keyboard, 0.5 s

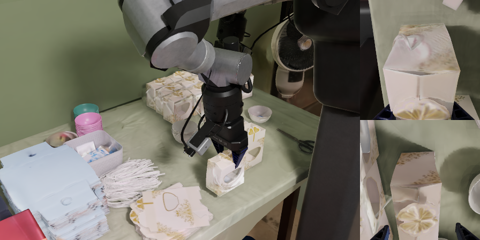R 134 586 1209, -10 99 -8, 63 0 -78, 64. L 121 602 815, 10 99 8, -64 0 77, 47. Camera 707, 0 51 86, 100 0 0

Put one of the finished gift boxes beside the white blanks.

R> a2 f2 w1 L> d2 f8 s3 x4
